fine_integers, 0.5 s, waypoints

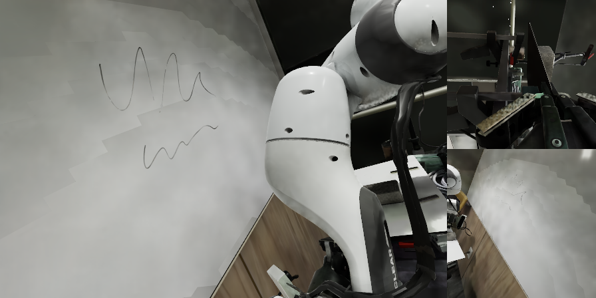R 374 176 53, -19 -98 8, 8 7 99, 4. Camera 247 609 428, 60 -78 -18, -76 -49 -43
37373,17561,5262,14892,-948,-2091,389

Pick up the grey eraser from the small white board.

37381,17020,4903,15188,-1047,-1999,0
